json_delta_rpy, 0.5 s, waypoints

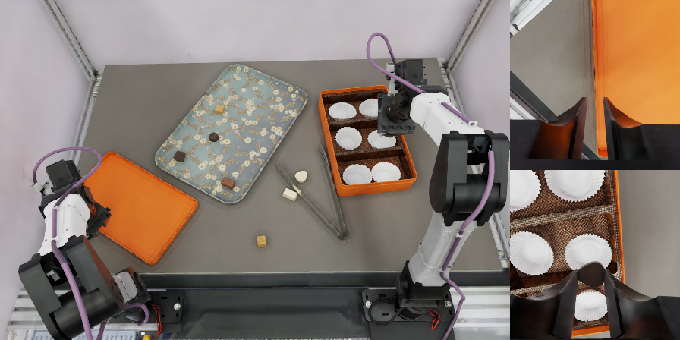R 433 -319 89, 47 -6 -88, -6 -100 4, 34. L 186 431 54, 21 35 -91, 84 -55 -1, 23. Camera -166 6 951, 49 3 -87, 0 -100 -4

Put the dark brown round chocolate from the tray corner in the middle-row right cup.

{"right": {"position": {"x": 8.6, "y": 2.5, "z": -21.6}, "rotation": {"roll": 1.9, "pitch": -0.9, "yaw": 2.0}, "grip": 0.29}, "left": {"position": {"x": -0.2, "y": 0.2, "z": -0.1}, "rotation": {"roll": 0.1, "pitch": 0.1, "yaw": 0.0}}}
